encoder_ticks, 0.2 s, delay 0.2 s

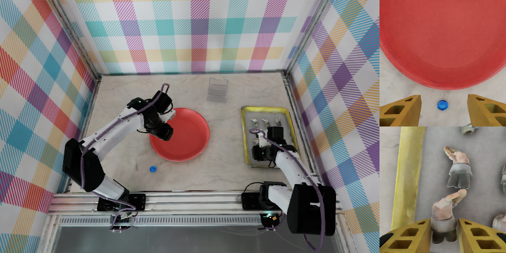R joints -4 59 23 -31 -5 -8, 213 -308 39, 39 6 -92, 9 -100 -2, 23. L joints -34 88 75 -65 0 -5, 258 129 160, 16 -12 -98, -49 -87 2, 43. Camera -168 -3 946, 50 2 -86, -1 -100 -2
1998,2723,2313,1695,1989,1959,23,1659,3045,2897,1307,2053,1995,43

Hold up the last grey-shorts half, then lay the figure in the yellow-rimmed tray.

1997,2745,2285,1703,2002,1948,0,1664,3060,2906,1289,2045,2008,44
